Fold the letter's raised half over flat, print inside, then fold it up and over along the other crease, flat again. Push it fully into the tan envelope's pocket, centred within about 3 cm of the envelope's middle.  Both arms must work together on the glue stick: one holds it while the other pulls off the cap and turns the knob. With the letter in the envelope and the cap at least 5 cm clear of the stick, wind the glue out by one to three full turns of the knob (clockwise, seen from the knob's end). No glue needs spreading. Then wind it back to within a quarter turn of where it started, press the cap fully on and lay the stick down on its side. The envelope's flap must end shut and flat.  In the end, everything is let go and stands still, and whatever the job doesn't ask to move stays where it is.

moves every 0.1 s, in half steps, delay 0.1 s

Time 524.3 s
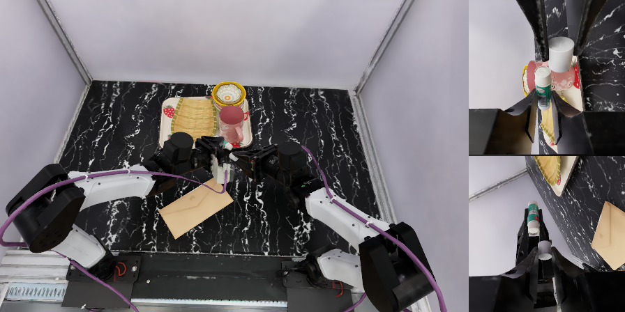C558 R504678357437541567509589455018 L493680370578533554496588452019

R500458508514502511490 L491480502505496495490
R500462508515502509490 L491482502505496495490
R499474506511500506490 L493490503
R500490502 L496498501
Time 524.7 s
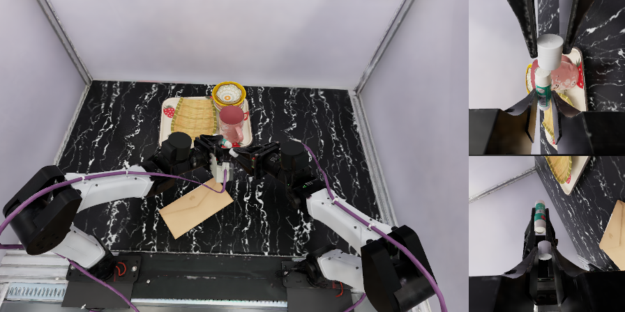C558 R503673358436534569505591459018 L493677370578530556499589454019

L498504502
R500506498 L500506502
R500506498 L500504502
R500506500 L500504502
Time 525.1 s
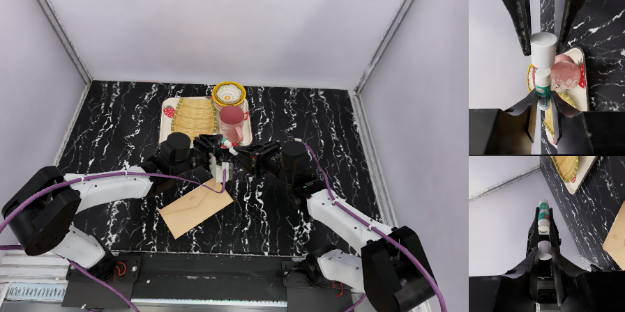C558 R503672359436532570503592461018 L492677370578529556500589455019

R500504500 L500504502
R500504500 L500504500
R500504500 L502504500
R500504500 L502504500
R500504500 L500504500
R500504500 L500504500
R503506507496496497490 L500504500
R504506511496492497490 L500504500
R505506515496490497490 L502504500
R501500516498486498490 L502504500
R493488513502488498490 L502504500
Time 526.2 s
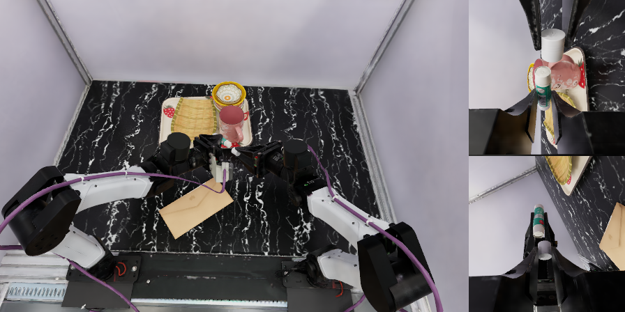C558 R505675360435536567505590456018 L492677370578529556500589455019

R490480508506490499490
R489480504506492499490
R491482504506494499490
R493482507506496499490
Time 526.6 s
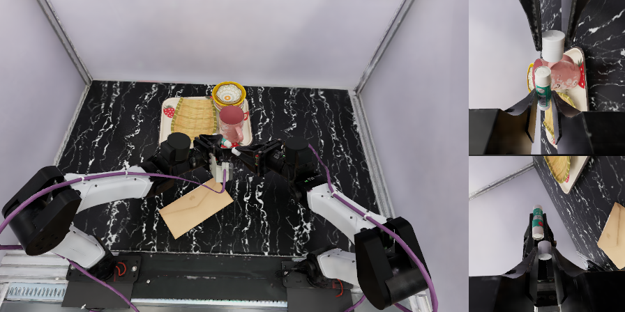C558 R505675360433536565506590457018 L492677370577529556500589455019

R495482507506498499490
R495484507
R497490504
hold
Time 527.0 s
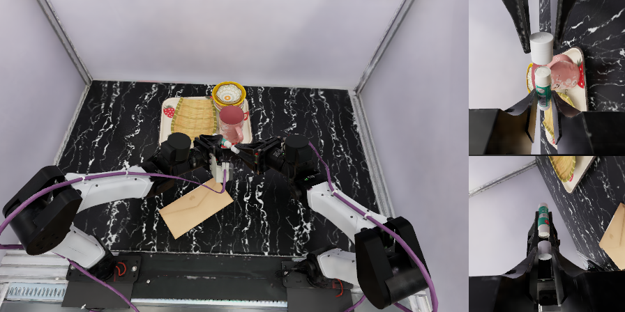C558 R505673361432534565506591459018 L492678370577529556500589455019

hold
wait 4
R498502502
R497502504
R495504507
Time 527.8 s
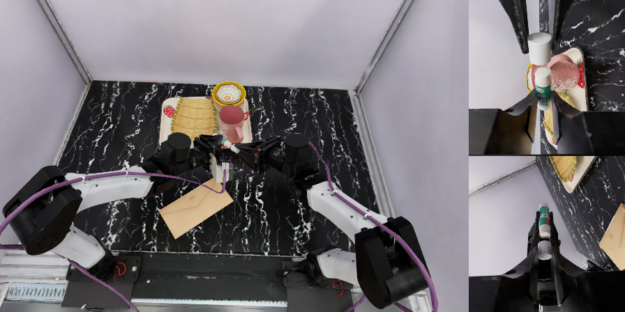C558 R505673361432534565506591459018 L492678370577529556500589455019

R494504509
R492500511
R492496511
R492490511
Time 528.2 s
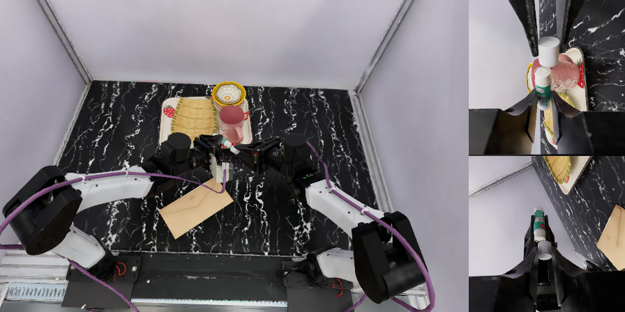C558 R504676362433537564507590457018 L492678370577529556500589455019

R492486509505502503490
R493484507505502503490
R493486507505502503490
R490488508505502503490 L500496500
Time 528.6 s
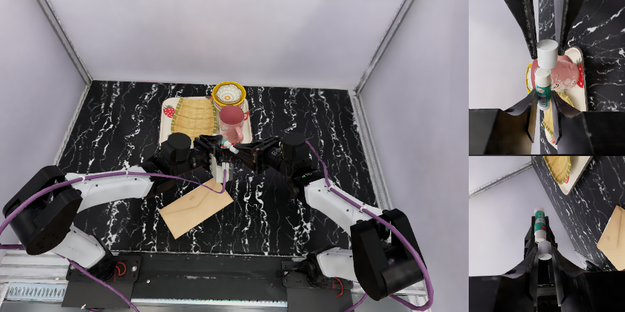C558 R504675362432537564508590457018 L492678370577530556499589454019

R490492510505502503490 L500496500
R487494514 L500496500
R489498516 L502494500
R489500516 L502494500
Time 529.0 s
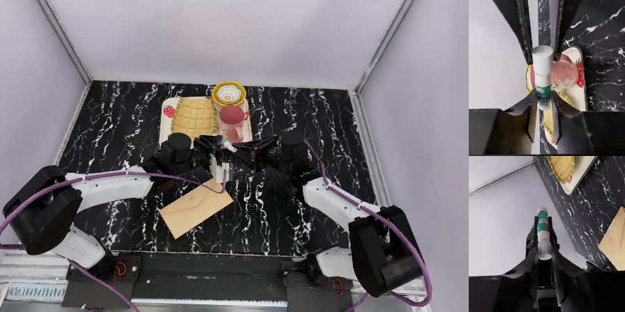C558 R502675364432535564507591459018 L492678370577530556499589454019

R489502514 L502494500
R492500511 L502494500
R494498509 L500494500
R499498506 L500494500
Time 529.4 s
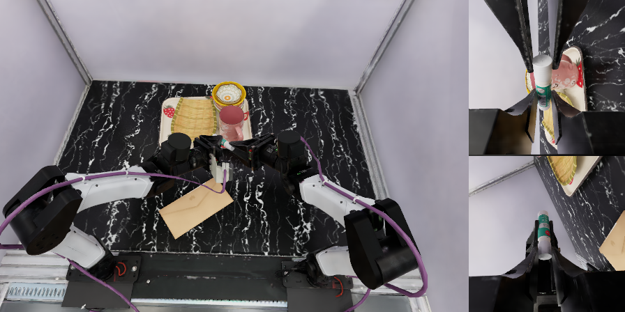C558 R501676365432535564508591459018 L492678370577530556499589454019

R499496506 L500496500
R499496506 L502494500
R499498504 L502496500
R499498504 L500496500
R499498504
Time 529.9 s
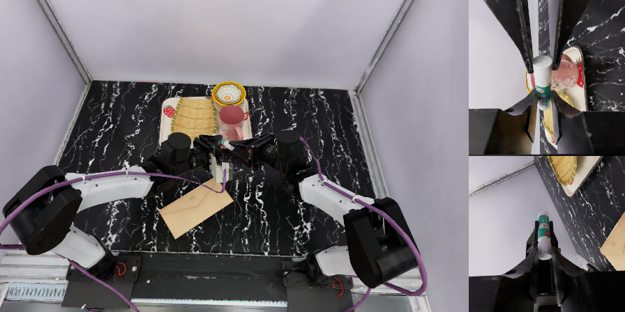C558 R500676365432534565507591459018 L492678370577530556499589454019

hold
hold
hold
hold
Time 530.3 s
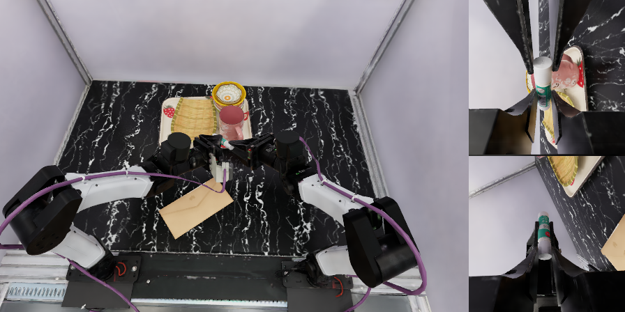C558 R500675366432534565506591459018 L492677370577529556500589455019

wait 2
R501508506498504498490 L533468468506520491490
R500516510497506495490 L563438437512538482490
R501526516495508493490 L594410408518556473490
R500532520493510493490 L622380379522572463490
R502532521493510493490 L619382381522572463490
R503530517493510493490 L614384386521568465490
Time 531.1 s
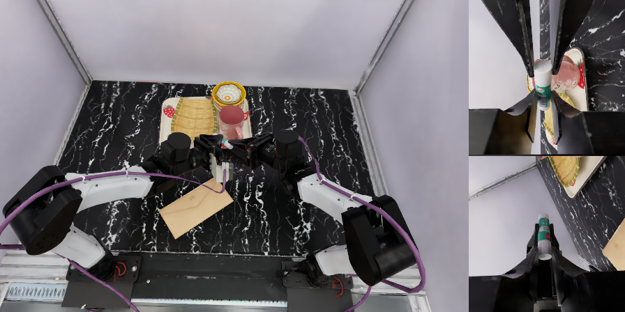C558 R500676366432534565506591459018 L492677370577529556500589455019

R503516507497504495490 L552446445509534484490
R500500498500500498490 L488506508500496502490
L493506505
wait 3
R500502500498500500531
R500502500498500500531
R500502498498500500528
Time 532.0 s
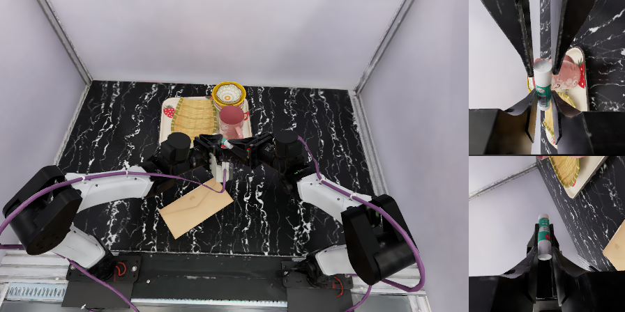C558 R500676367433534566506591459033 L492677370578528556500589455019

L498506498
R499502496 L496508497
R499502496 L496508499
R499500496 L496508499
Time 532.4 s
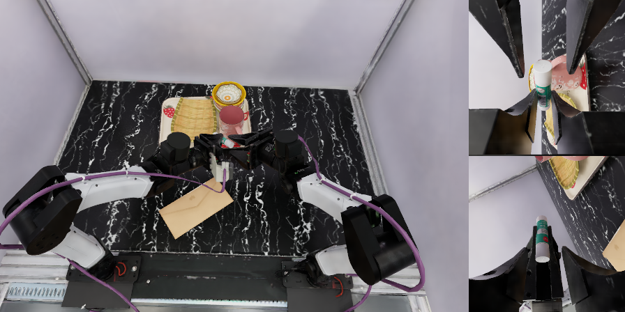C558 R500676367433534566506591459049 L493676370578527556501590456019

R501498494 L496508499
R505494493 L498508498
R521486478 L491506504
R538478463 L486506511
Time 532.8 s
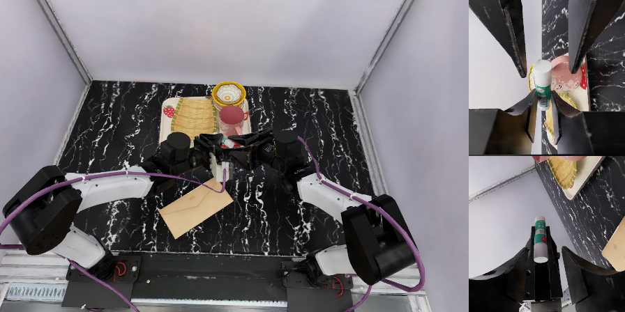C558 R500676366434535566506590458049 L493676370578527556501590456019

R567470450502498500539 L461510533495496507490
R593480443500498498539 L438514555489492512490
R612502441495496495528 L402536570478480526490
R614516437491494492500 L385548575469474535490
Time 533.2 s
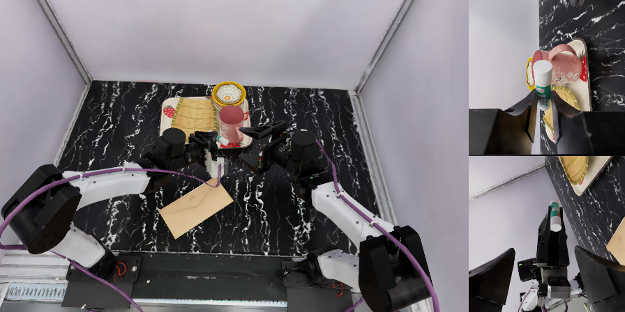C558 R512665362435529570502593464087 L484679377573533559499588452019

R600526436487490493500 L370566560457468542490
R584530435485486493500 L357586545448466549490
R546536444485484495500 L343604520439464551490
R519534457486484497500 L330612503434464554490
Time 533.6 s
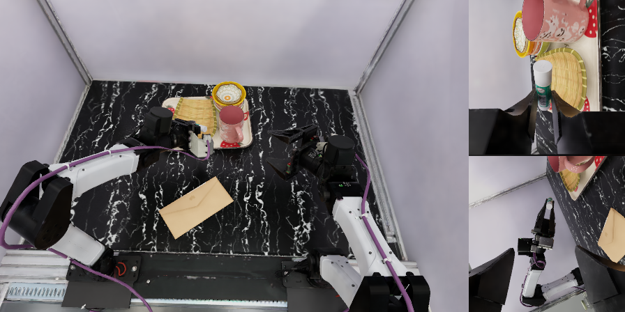C558 R529664356438532571504592461087 L465684388556555563495577437019

R498524467492484500500 L321608477430464553490
R494516476496488501500 L320600462429464551490
R495512483498490500500 L321588438427466549490
R498510487500494500500 L322580422426468546490
